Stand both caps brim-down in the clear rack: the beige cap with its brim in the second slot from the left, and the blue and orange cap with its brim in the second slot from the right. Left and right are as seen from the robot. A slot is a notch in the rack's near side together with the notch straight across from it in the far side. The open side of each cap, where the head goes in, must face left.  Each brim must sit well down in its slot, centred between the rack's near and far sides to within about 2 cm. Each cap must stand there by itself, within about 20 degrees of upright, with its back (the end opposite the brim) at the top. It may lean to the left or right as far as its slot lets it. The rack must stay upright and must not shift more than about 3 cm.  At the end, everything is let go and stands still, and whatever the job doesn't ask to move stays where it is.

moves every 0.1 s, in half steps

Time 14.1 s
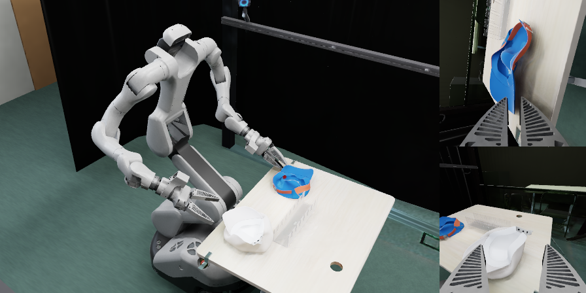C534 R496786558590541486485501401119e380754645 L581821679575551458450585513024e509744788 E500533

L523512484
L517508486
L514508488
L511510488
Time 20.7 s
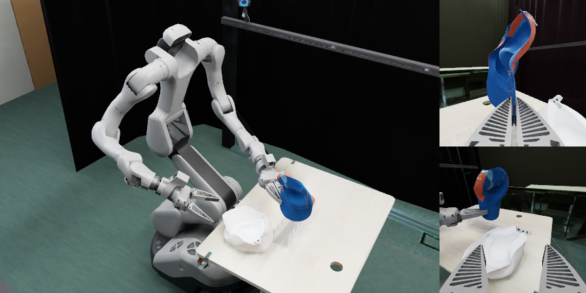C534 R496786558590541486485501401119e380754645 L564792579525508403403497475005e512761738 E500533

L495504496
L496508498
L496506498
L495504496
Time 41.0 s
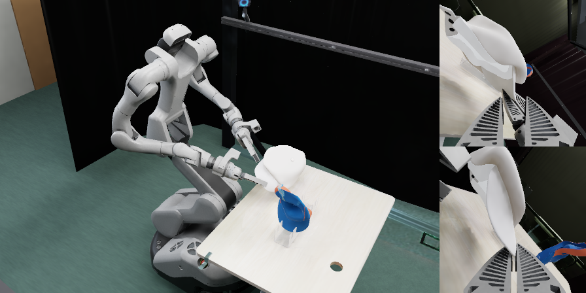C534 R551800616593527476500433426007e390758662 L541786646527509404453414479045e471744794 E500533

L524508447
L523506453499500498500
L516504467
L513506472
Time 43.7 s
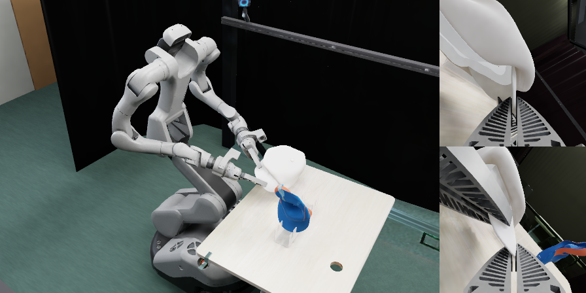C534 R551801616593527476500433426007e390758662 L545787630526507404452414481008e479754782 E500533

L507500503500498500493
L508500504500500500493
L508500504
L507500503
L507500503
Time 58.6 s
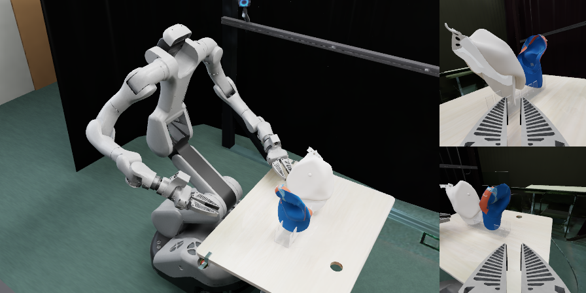C534 R497786558590541486485501401028e376750641 L578802631525516404404513477026e513751775 E500533

hold
hold
hold
hold
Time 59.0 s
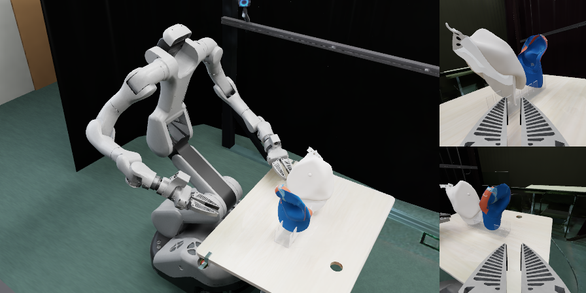C534 R497786558590541486485501401028e376750641 L578802631525516405404513477026e513751775 E500533

hold
hold
hold
hold
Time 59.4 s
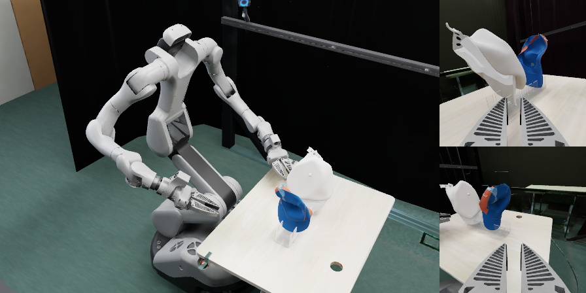C534 R497786558590541486485501401028e376750641 L578802631525516405404513477026e513751775 E500533

hold
hold
hold
hold
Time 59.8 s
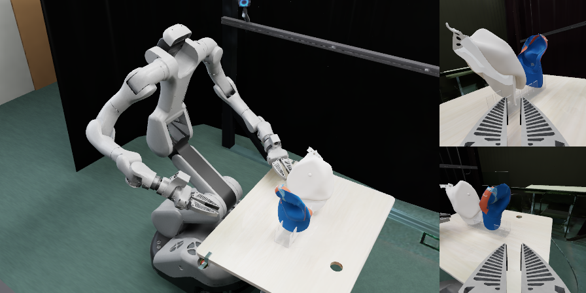C534 R497786558590541486485501401028e376750641 L578802631525516405404513477026e513751775 E500533

done
